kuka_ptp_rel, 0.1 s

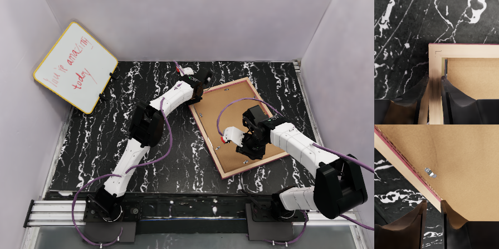R joints 24 75 47 -54 -10 -53, 202 -219 76, 8 20 -98, 98 -22 3, 20. L joints -36 149 133 -51 -29 -50, 496 23 27, 56 20 -80, 36 -93 2, 15. Camera -189 33 957, 51 0 -86, 0 -100 0

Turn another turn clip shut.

R: PTP_REL {A1 -0.56, A2 1.13, A3 -0.26, A4 0.13, A5 -1.56, A6 -6.27}
R: GRIP(19.2)
L: GRIP(0.0)
